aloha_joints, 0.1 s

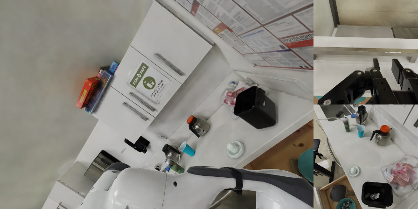R joints -66 39 1 -117 49 144 -139, 295 -471 -57, 40 21 -89, -48 88 -1, 26. Camera 108 -664 597, 66 75 -7, 40 -43 -81
[-1.153, 0.680, 0.018, -2.045, 0.857, 2.518, -2.418, 0.30]

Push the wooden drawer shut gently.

[-1.190, 0.796, 0.044, -1.957, 0.894, 2.518, -2.470, 0.30]
